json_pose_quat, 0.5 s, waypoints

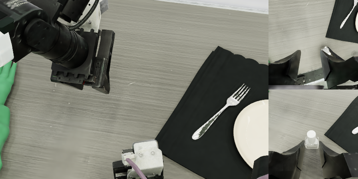R 192 62 48, 92 33 -19, 34 -94 2, 32. L 276 160 182, 48 -25 -84, -13 -97 22, 48. Camera -115 8 717, 58 11 -81, 19 -98 0
{"right": {"position": [0.192, 0.062, 0.048], "rotation": [0.102, -0.759, -0.140, -0.628], "gripper": 0.032}, "left": {"position": [0.276, 0.160, 0.182], "rotation": [0.122, 0.959, -0.035, 0.253], "gripper": 0.048}}

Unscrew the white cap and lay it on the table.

{"right": {"position": [0.179, 0.051, 0.021], "rotation": [0.098, -0.759, -0.121, -0.632], "gripper": 0.000}, "left": {"position": [0.250, 0.116, 0.142], "rotation": [0.065, 0.979, -0.120, 0.149], "gripper": 0.034}}
